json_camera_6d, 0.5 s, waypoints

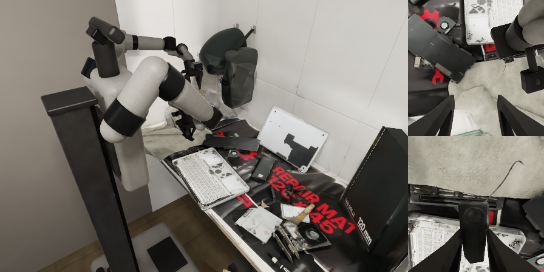R -77 -2 1237, 1 81 58, 77 -38 52, 25. L -44 -238 1236, 22 97 8, -91 23 -34, 44. Camera 802, 0 -83 -56
{"right": {"position": [-0.077, -0.002, 1.237], "rotation": [-0.643, -0.440, 0.627, 0.766, -0.382, 0.517], "gripper": 0.025}, "left": {"position": [-0.044, -0.238, 1.236], "rotation": [0.352, 0.002, -0.936, -0.911, 0.232, -0.342], "gripper": 0.044}}

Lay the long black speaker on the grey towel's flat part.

{"right": {"position": [-0.123, -0.021, 1.289], "rotation": [-0.652, -0.438, 0.619, 0.758, -0.372, 0.536], "gripper": 0.010}, "left": {"position": [-0.044, -0.238, 1.236], "rotation": [0.352, 0.002, -0.936, -0.910, 0.234, -0.342], "gripper": 0.045}}
